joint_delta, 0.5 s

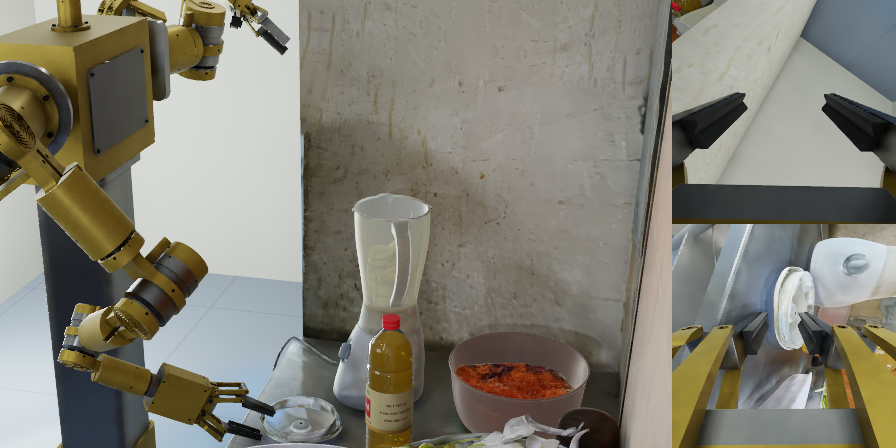R joints -54 93 -43 -82 -24 88 32, 324 -105 34, 72 47 -50, 42 27 86, 40. L joints 13 -67 -69 -115 41 -86 -31, 196 549 608, 76 -1 -65, -31 87 -38, 91. Camera 857 -1698 1060, -22 91 -35, 97 24 0

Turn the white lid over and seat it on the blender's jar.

R503503504507504495498501 L501501500503501500502500
